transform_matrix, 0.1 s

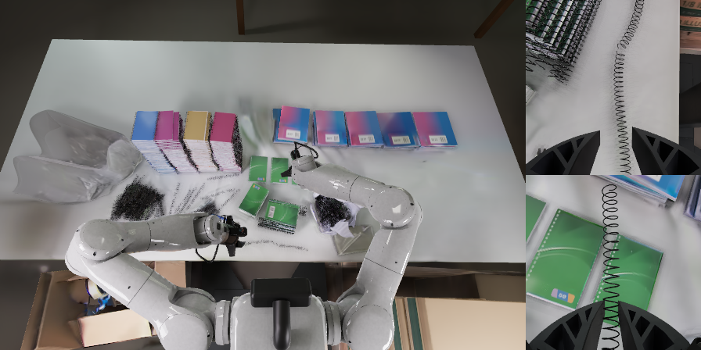R 543 -115 136, 45 -1 -90, 28 -95 15, 11. L 265 109 93, 6 -43 -90, -99 -11 -1, 33. Camera 58 47 1235, 39 -1 -92, 0 -100 2
right matrix: 0.851 0.277 0.445 0.543 0.316 -0.949 -0.014 -0.115 0.419 0.153 -0.895 0.136; gripper: 0.011
left matrix: 0.100 -0.993 0.055 0.265 -0.896 -0.114 -0.429 0.109 0.433 -0.007 -0.902 0.093; gripper: 0.033

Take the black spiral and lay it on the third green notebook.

right matrix: 0.902 0.028 0.430 0.567 0.090 -0.988 -0.125 -0.131 0.421 0.152 -0.894 0.101; gripper: 0.000
left matrix: 0.104 -0.993 0.046 0.251 -0.900 -0.114 -0.421 0.113 0.423 0.003 -0.906 0.079; gripper: 0.034
